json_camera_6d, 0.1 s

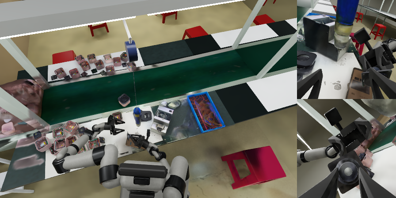R -122 276 1204, -86 -50 -7, 2 -17 98, 29. L -185 202 1206, 99 3 13, 7 72 -69, 66. Camera 1304, 2 -51 -86
{"right": {"position": [-0.122, 0.276, 1.204], "rotation": [0.505, -0.848, -0.162, 0.024, -0.174, 0.984], "gripper": 0.029}, "left": {"position": [-0.185, 0.202, 1.206], "rotation": [0.119, -0.692, -0.712, 0.069, 0.721, -0.689], "gripper": 0.066}}

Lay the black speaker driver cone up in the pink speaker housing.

{"right": {"position": [-0.109, 0.269, 1.202], "rotation": [0.539, -0.829, -0.149, 0.003, -0.175, 0.985], "gripper": 0.015}, "left": {"position": [-0.183, 0.216, 1.204], "rotation": [0.080, -0.714, -0.696, 0.060, 0.700, -0.712], "gripper": 0.068}}
